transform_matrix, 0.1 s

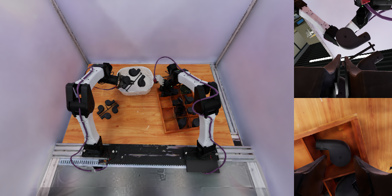R 418 -111 46, 10 48 -87, 99 -15 3, 50. L 355 109 244, -7 -97 -21, 90 -15 40, 4. Camera -110 -2 853, 51 3 -86, 2 -100 -2
right matrix: 0.112 0.989 0.102 0.418 0.866 -0.147 0.479 -0.111 0.488 0.035 -0.872 0.046; gripper: 0.050
left matrix: 0.427 0.901 -0.072 0.355 0.162 -0.155 -0.974 0.109 -0.889 0.405 -0.213 0.244; gripper: 0.004

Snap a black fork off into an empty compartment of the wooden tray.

right matrix: 0.106 0.986 0.129 0.425 0.864 -0.156 0.478 -0.108 0.491 0.061 -0.869 0.047; gripper: 0.055
left gripper: 0.000
